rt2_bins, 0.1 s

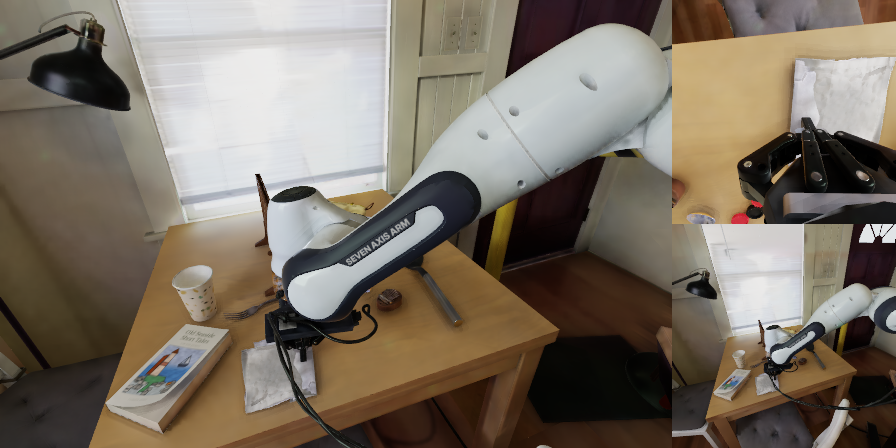R 746 94 21, 5 4 -100, 78 62 6, 0. Camera 469 435 536, 42 -78 -47, -89 -45 -6

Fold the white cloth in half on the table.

0 127 127 128 128 128 127 255
